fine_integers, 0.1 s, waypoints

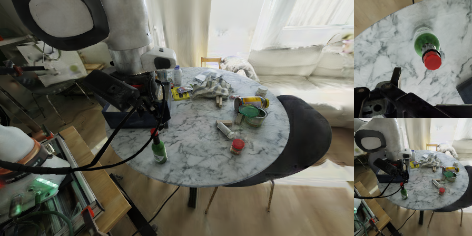R 333 -263 213, 0 0 -100, -2 100 0, 84. Camera 185 -529 494, 51 53 -68, 68 -73 -5
33279,-26273,21313,384,-31375,69,8440

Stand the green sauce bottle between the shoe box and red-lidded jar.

33205,-26329,20000,327,-31426,47,8440
